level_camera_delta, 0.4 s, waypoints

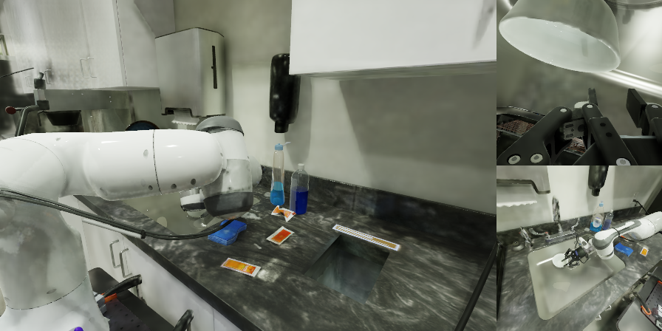R -284 468 1046, -59 47 66, -60 28 -75, 36. Camera 404, 0 27 96, 100 0 0

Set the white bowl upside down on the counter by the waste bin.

R502532504501502498499
